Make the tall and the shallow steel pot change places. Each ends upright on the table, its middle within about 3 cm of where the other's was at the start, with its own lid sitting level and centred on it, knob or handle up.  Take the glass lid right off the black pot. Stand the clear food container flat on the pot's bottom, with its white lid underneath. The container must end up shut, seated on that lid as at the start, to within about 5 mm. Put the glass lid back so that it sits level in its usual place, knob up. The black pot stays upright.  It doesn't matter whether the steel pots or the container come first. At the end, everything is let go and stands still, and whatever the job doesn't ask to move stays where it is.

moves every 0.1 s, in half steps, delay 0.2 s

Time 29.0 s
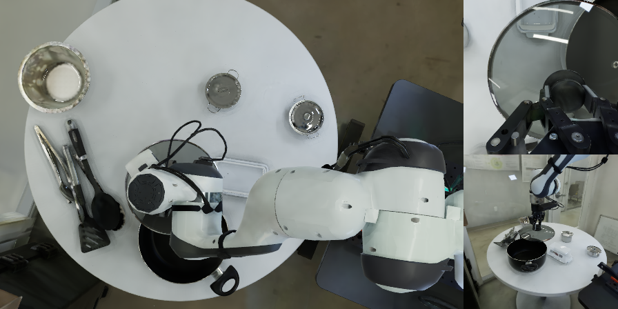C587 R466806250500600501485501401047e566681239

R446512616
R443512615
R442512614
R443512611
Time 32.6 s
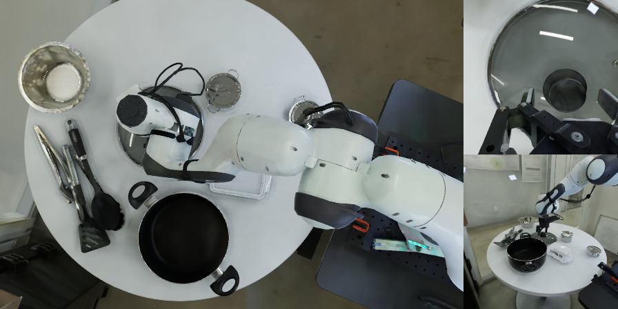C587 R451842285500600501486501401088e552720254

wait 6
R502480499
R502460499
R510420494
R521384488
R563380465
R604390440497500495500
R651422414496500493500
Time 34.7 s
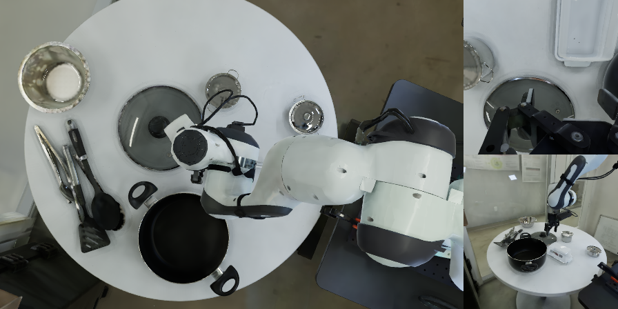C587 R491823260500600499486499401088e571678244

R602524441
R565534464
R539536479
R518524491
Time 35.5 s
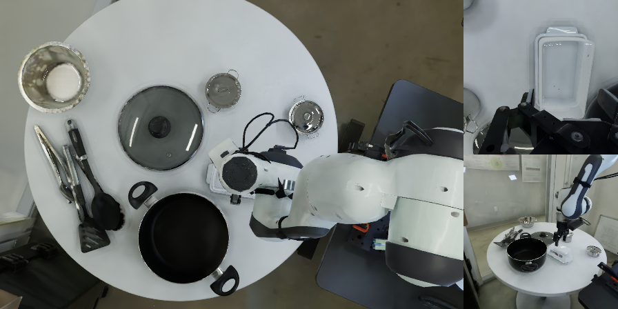C587 R509828251500600499485499401088e575672240

R503502493
R505502492
R504502495
R505502497
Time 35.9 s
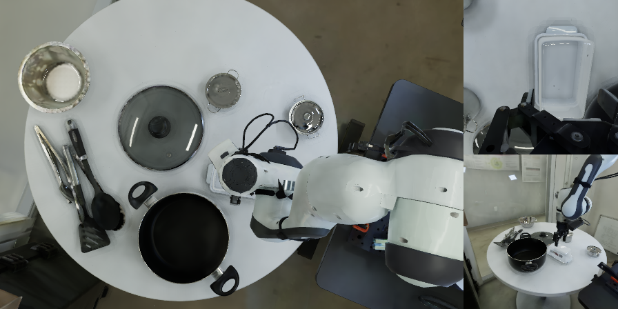C587 R508828250500600500485500401088e575672240

hold
hold
hold
hold
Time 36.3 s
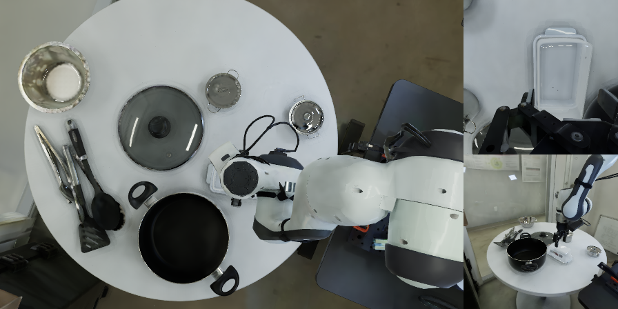C587 R509828250500600500485500401088e575672240

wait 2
R497504502
R494510501
R492512502
R492518502
R492522502
R490520503
R489522502
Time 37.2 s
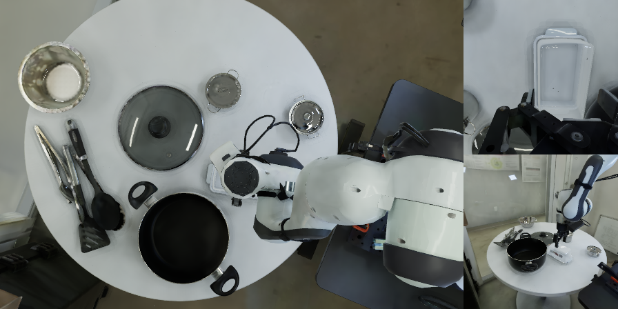C587 R509830250500600500485500401088e574673240

R488522503
R488520503
R488522503
R489522502
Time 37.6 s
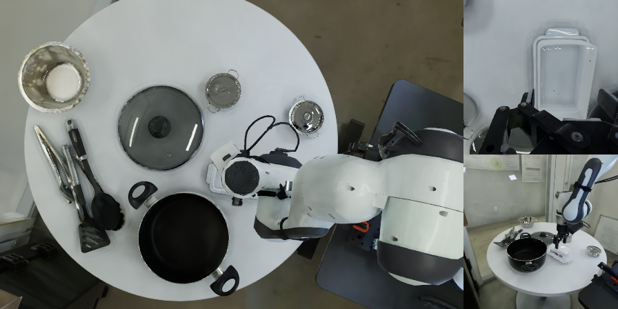C587 R510832250500600500485500401087e573674241

R489520502
R489522502
R488524503
R488522503
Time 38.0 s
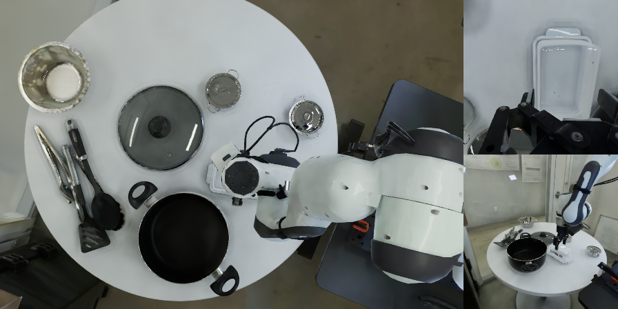C587 R510834250500600500485500401087e571676241

R489522502
R492522502
R494518501
R492514502
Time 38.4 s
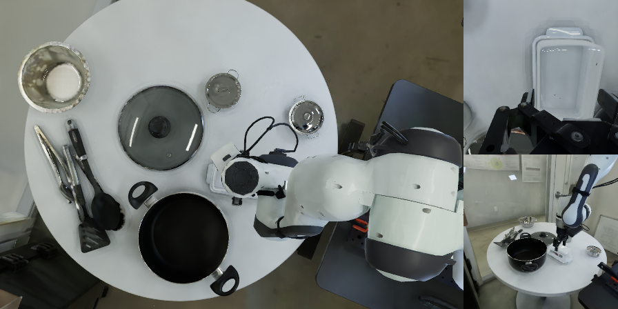C587 R510837250500600500485500401087e570677241

R489510502
R489506502
R489504502
R489504502
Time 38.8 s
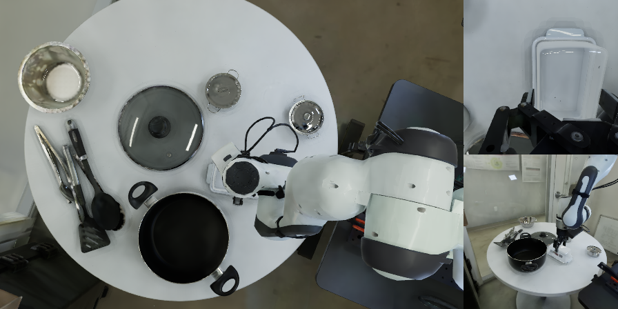C587 R510838250500600500485500401087e569678241

R492504502
R495504503502498499460
R498504501502498499460
R500502500502500499460
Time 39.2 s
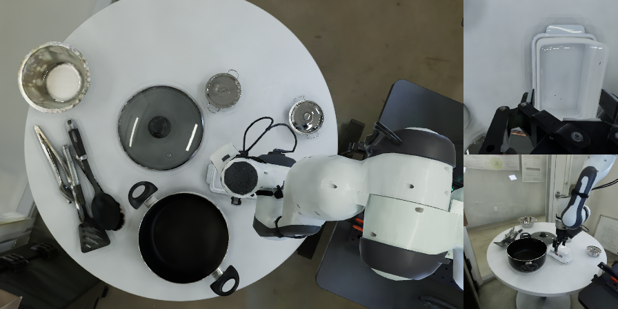C587 R508838250500600500486500401082e568679241

R502500499499500498460
R504500500499500498460
R500500500500500500460
hold
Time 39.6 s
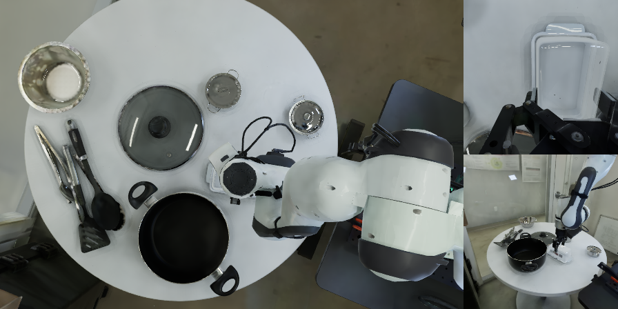C587 R508838250500600501486501401079e568679241

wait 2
R500488500
R500474500
R500448500
R502424499
R504388500
R510360497
R515338494
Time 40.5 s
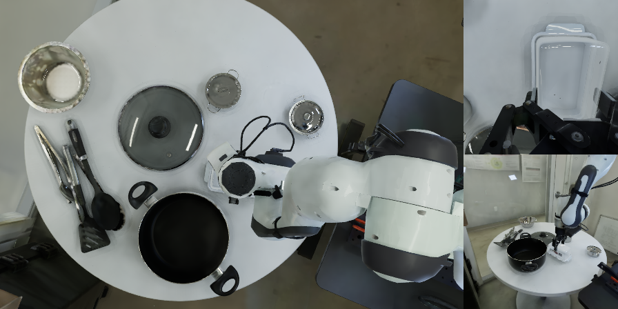C587 R506832251499600502486502401079e573674240

R523328491
R523336484
R521352476
R506384459
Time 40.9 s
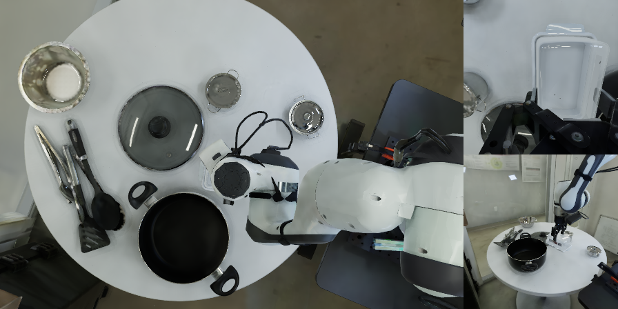C587 R504813251499600503485503401079e582666237

R492412444495498499490
R471448424495498499490
R447472408495500499490
R428488394493502497490
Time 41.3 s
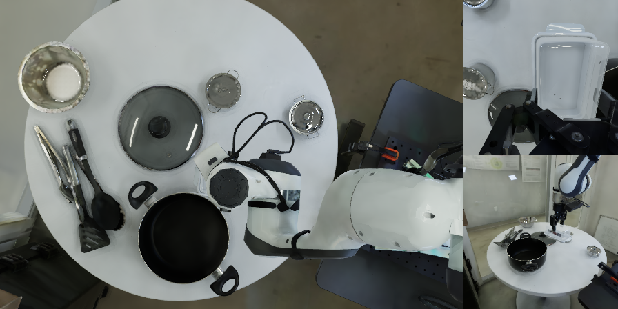C587 R501800246499600503486503401079e590661234

R414500386493502497490
R405510387493502497490
R401516389495500496490
R403516395495500496490
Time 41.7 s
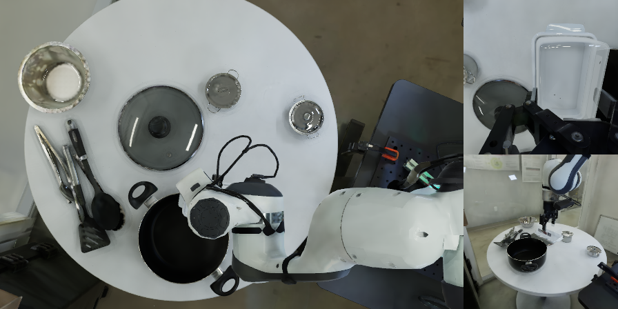C587 R489798228498600502486502401079e584664230

R404514401
R417516419
R429518431
R453524456
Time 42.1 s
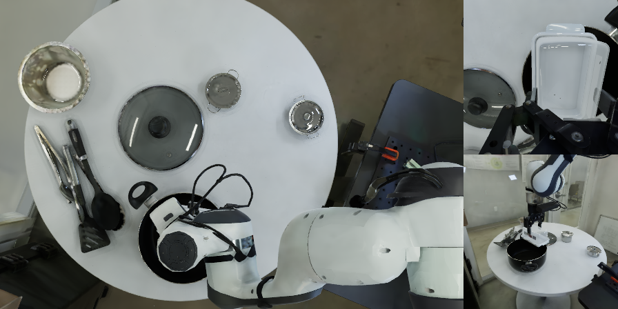C587 R477801215498600501486500401079e576670227

R470526474
R486516488
R492504495
R495494496
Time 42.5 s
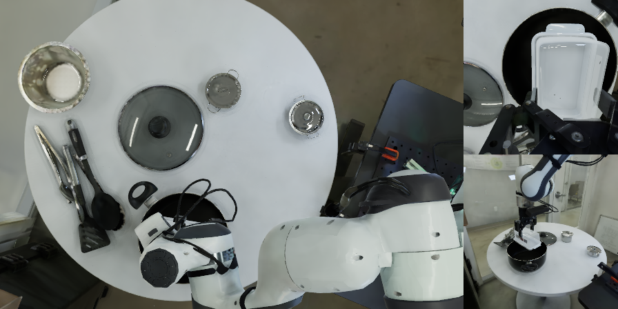C587 R471806210499600500486500401079e570675226

R498488497
R501488497
R502490496
R504492495
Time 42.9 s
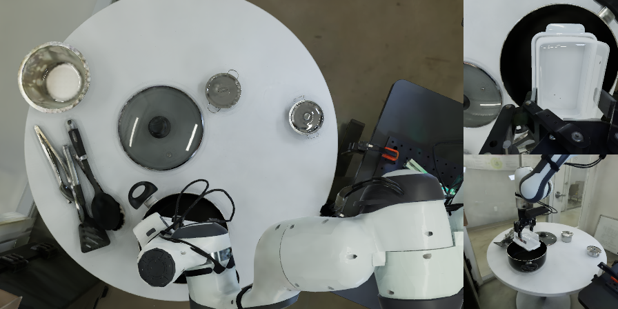C587 R471806210499600500485500401079e569676226

R505494497
R504496500
R503496501
R504496502
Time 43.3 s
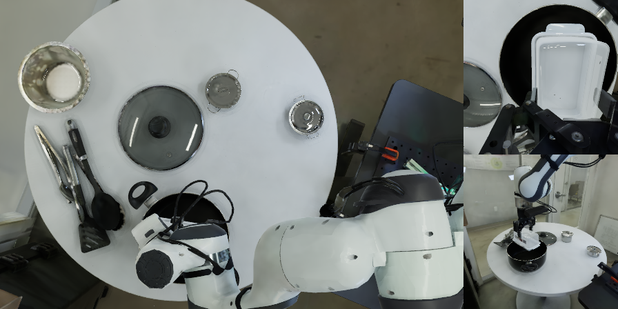C587 R471806209500600500486500401079e569676226

R504496502
R504496502
R503496501
R503498501
hold
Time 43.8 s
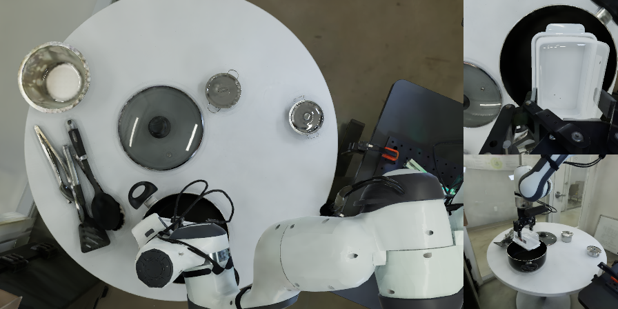C587 R471805210500600500485500401079e569676226

hold
R504500500
R504500500
hold
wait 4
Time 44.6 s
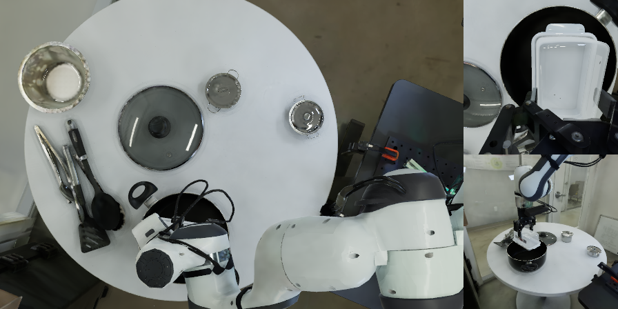C587 R471805210500600500486500401079e569676226

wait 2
R500522500
R500544500
R500584500
R496620500
R491644501
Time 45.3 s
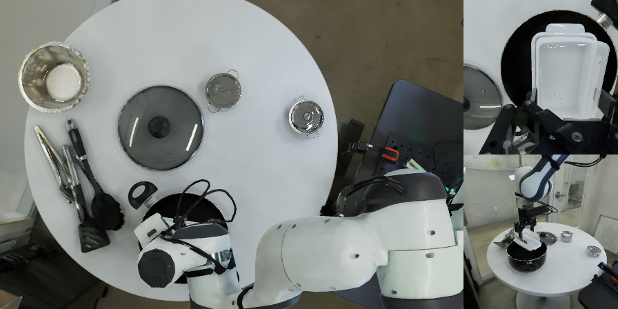C587 R473807210501600500486500401079e568677226

R488654503
R483636503
R479612503
R472582500505502504490
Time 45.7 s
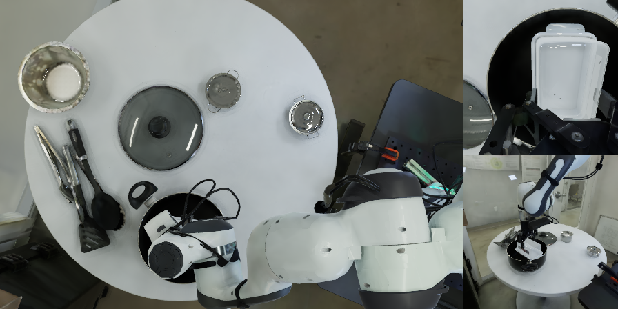C587 R476826210502600498486499401079e562684226

R468562501505502504490
R468542501506502506490
R469530500506502506490
R472522500506502506490
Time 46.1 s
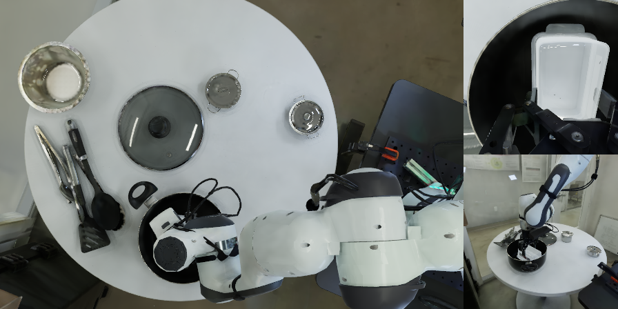C587 R476835210503600498486498401079e558690226

R475520501505502504490
R476520503505502504490
R478520502505502504490
R481520500505502504514
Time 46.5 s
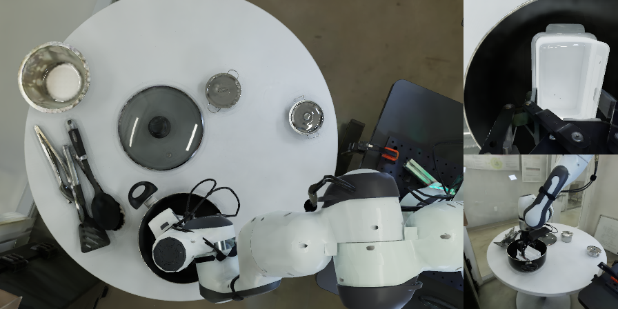C587 R474835210502600499487499401079e557692226

R487516498502502503509
R492510498501502502509
R497502502
R499498503
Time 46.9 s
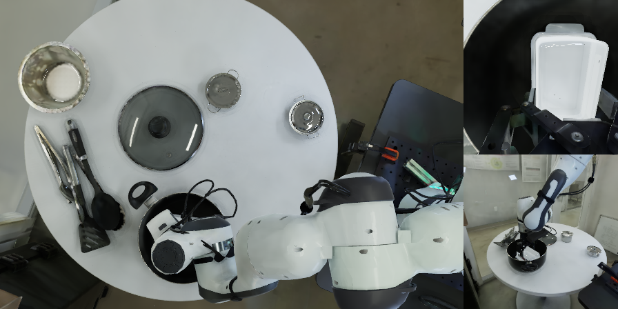C587 R473838209500600500486500401088e556693225

R502496503
R505498501
R505498501
R505498501
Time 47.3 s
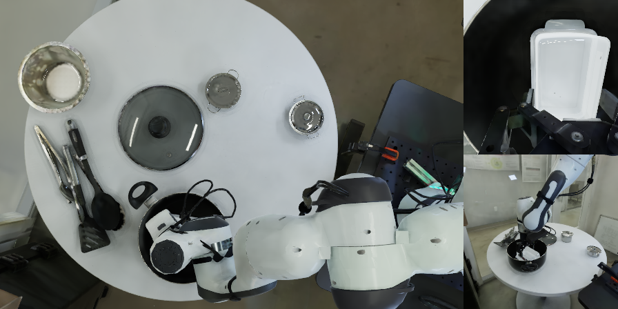C587 R472838210500600500485501401088e556694224

R505498501
R505498501
R505498501
R505498501
R505498501
R505498501
R504498500
R504496500
R502496499
R502496499
R502496499
R502496499
R502496499
R502496499
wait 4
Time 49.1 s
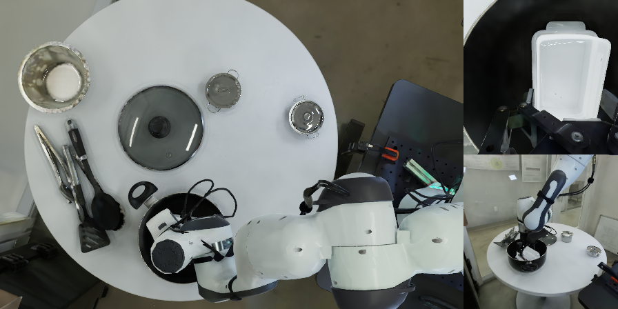C587 R472838210500600500485500401088e556693225

hold
R499482498
R499464498
R500420500
R503384501
R504358511
R507348519
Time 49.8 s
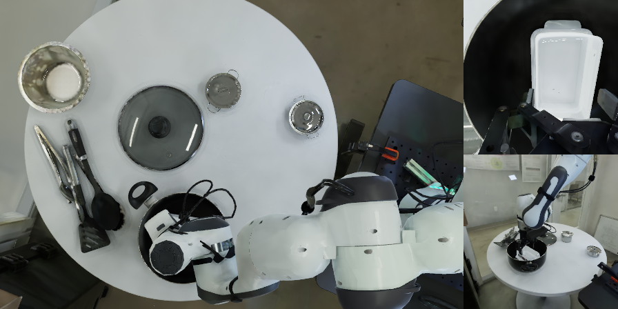C587 R471830210499600500485500401088e559689225

R500380554
R494416583
R480468619
R470504641495500496500
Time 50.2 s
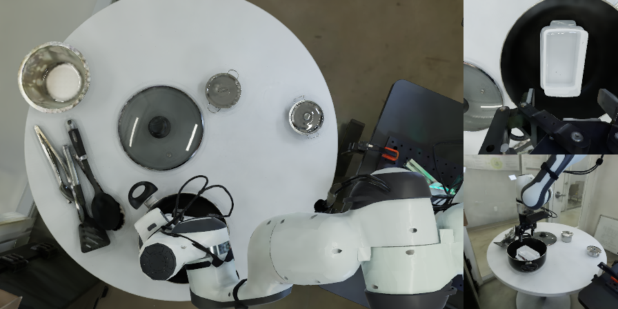C587 R469809216499600503485502401088e566679228

R459524655495500496500
R445532658493498497500
R434538656493498497500
R428540652495498499500
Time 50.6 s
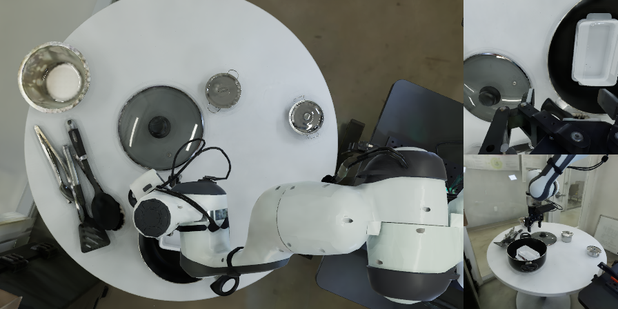C587 R468808241500600503485503401088e567679236

R425542652495498499500
R424542650495498499500
R425552640495498499500
R428560629493498500500
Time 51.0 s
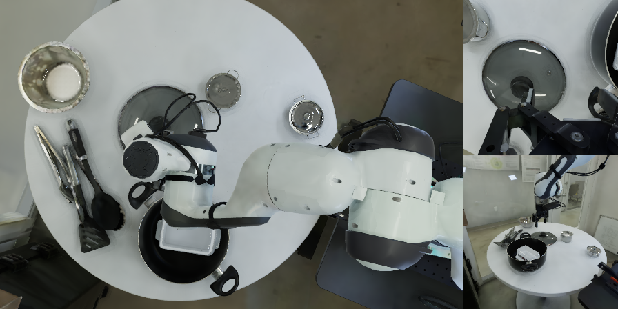C587 R461811267500600503485503401088e563687246

R438580591494498501500
R447594555
R457590521
R463578501
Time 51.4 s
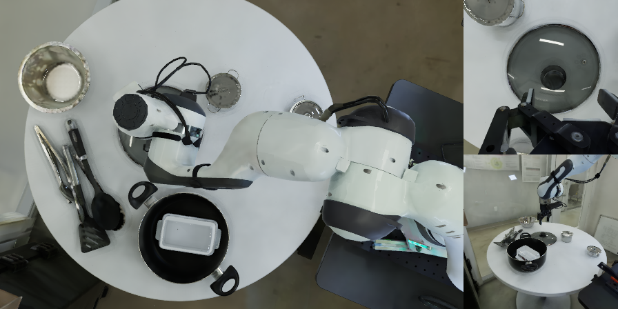C587 R456819285500600502485502401088e558700253

R468552493
R470530492
R472518491
R473512490
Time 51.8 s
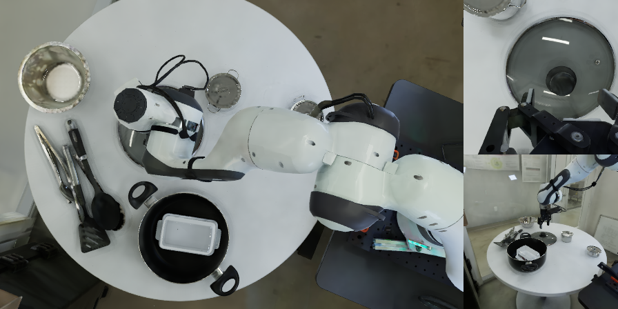C587 R455826286501600501485501401088e556706255

R476514491
R479516489
R484516493
R487512498
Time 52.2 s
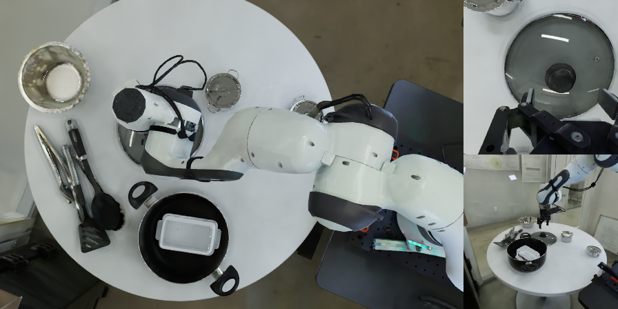C587 R453826285500600500485500401088e555708254

R492506502
R498500504
R500496504
R504494502
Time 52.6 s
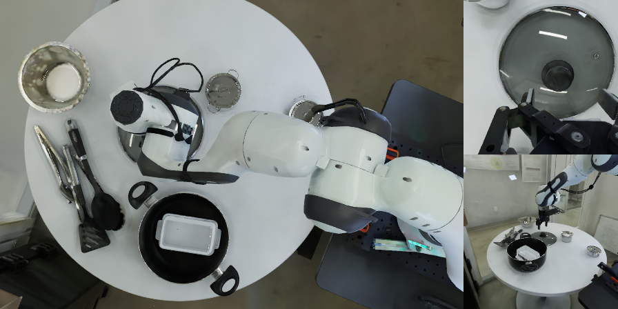C587 R451828285500600500486500401088e554710254

R504496500
R504498500
R505498497
R503498498
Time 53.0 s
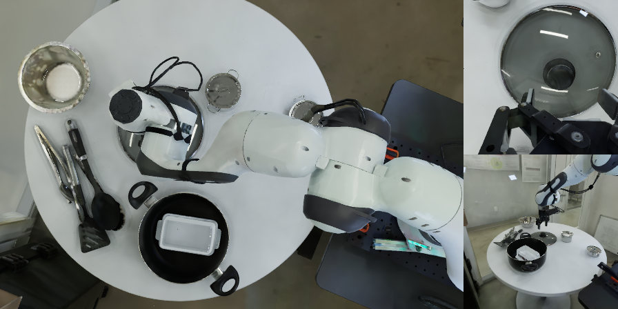C587 R451828285500600500486500401088e554710254

R503498498
R503498498
R503498498
R503498498
R503498498
R503498498
R503498498
R503498498
R503498498
R504512500499502498484
R507526500499502498484
R507542500500502500487
R504556502
R499566505
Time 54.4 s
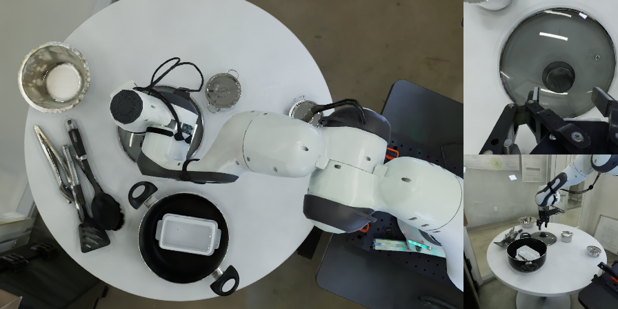C587 R453829285501600500486500401071e554711254

R491572508
R486566511
R479558512503502505500
R476540514503502505500
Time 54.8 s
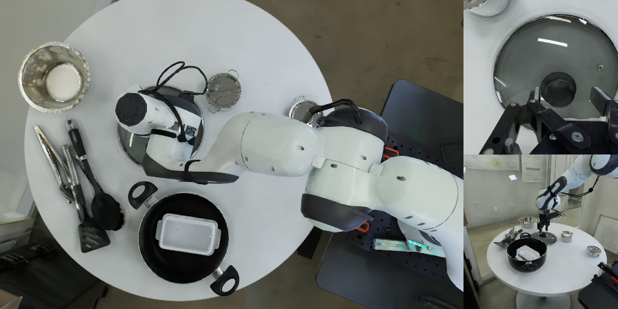C587 R456838283503600499486499401071e553714254

R473526514504502507500
R473518514504502507500
R473514514504502507500
R475514513504502507500
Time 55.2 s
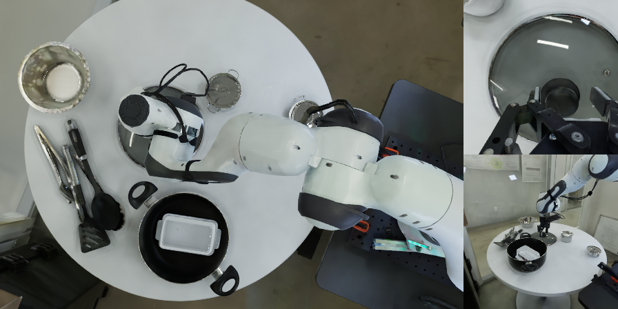C587 R456840284503600499486499401071e553716254

R476514514504502507500
R479516512
R486512508
R490508503
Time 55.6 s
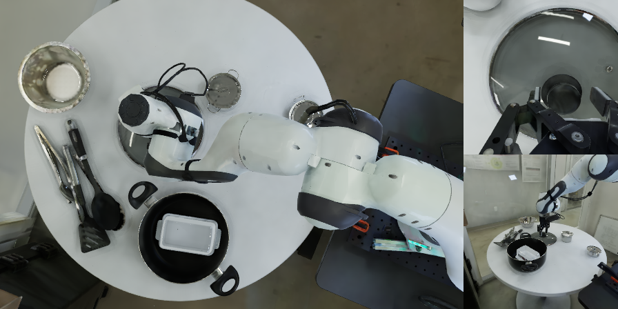C587 R454841285501600500486500401071e552718254

R494500501
R497496499500500500460
R500494500500500500460
R504496500501500497460
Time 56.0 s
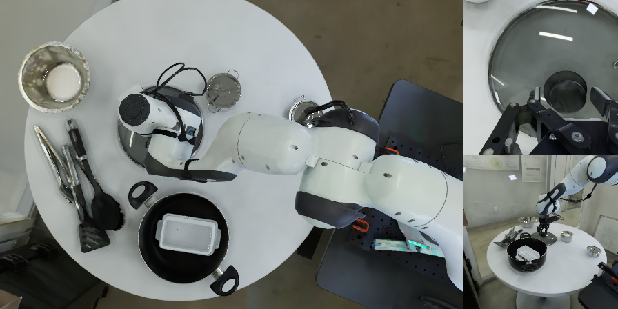C587 R452843285500600500485500401069e552720254

R506498499501500497460
R506498499501498497460
R506498499501500497460
R506498499501500497460
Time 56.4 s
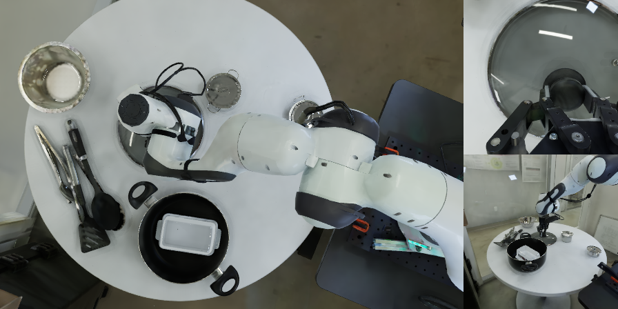C587 R452842285500600500485500401047e552720254

R506498499501500497460
R506498499
R506498499
R506498499
R506500499
R506500499
R506500499
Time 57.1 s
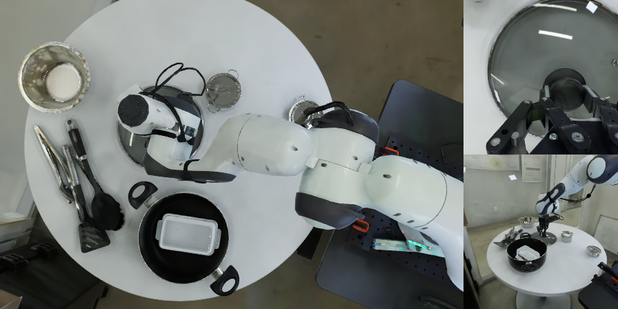C587 R452842285500600501485501401047e552720254

R504500500
R504498500
R503498501
hold
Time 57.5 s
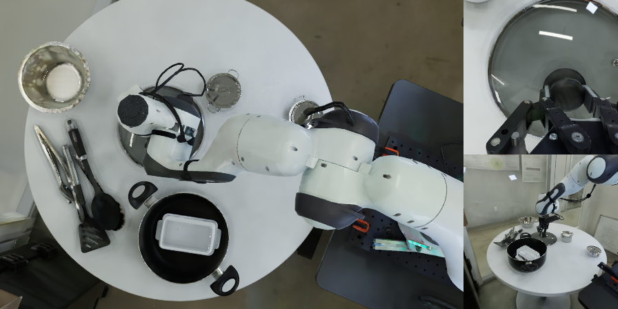C587 R452842285501600501484501401047e552720254

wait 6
R503488501
R501476502
R501456502
R498434501
R496404500
R493382500
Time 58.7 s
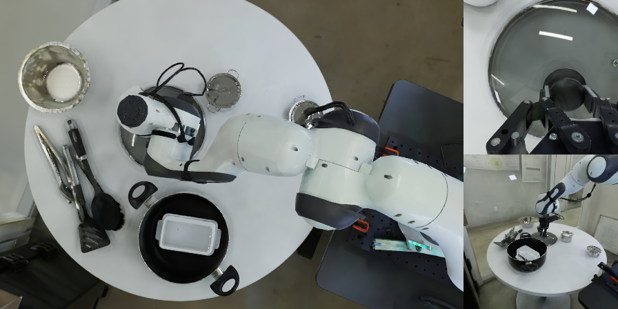C587 R454841285502600501485501401047e552718254

R495362499
R496352498
R499356491
R501364486
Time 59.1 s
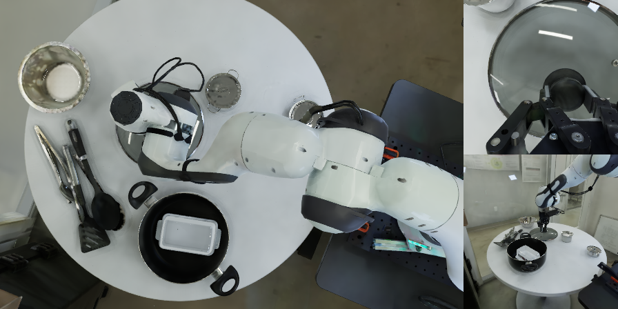C587 R453826286502600502485502401047e554709253

R504388467496500505490
R506406452496500505490
R512430426494500506490
R515446405495502508490
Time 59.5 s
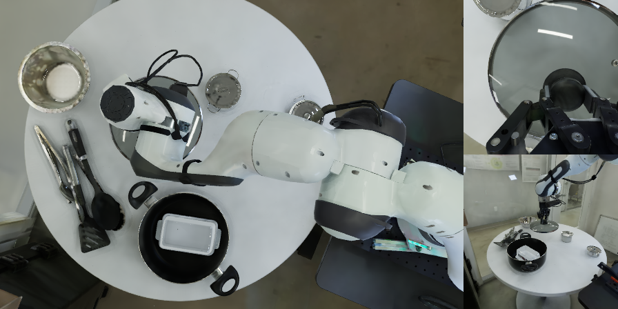C587 R454809284503600502486503401047e558697250

R519456384495502508490
R519460372494502510490
R521460367496502512490
R522460368497502514490
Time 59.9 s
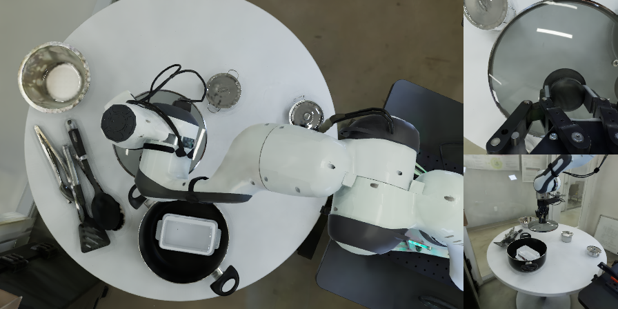C587 R458806268504600501486502401047e562689245

R523458370497502514490
R522458373497502514490
R520456374497502514490
R519456375497502514490
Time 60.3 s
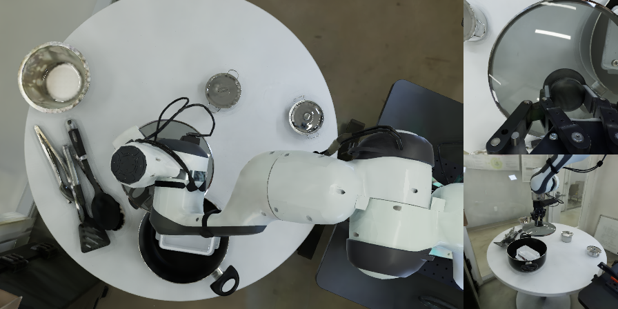C587 R463804252503600501487501401047e565682239

R516456374498502515490
R516456374498502515490
R515456377499502514490
R513456381498502513490
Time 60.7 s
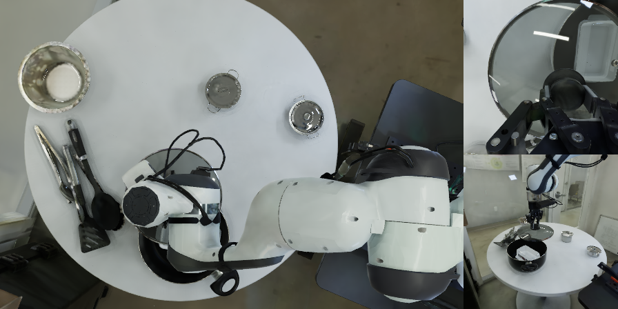C587 R469802231502600501487501401047e570676232

R506468394498502513490
R502478406497502514490
R495506429497502514490
R489526446497502514490
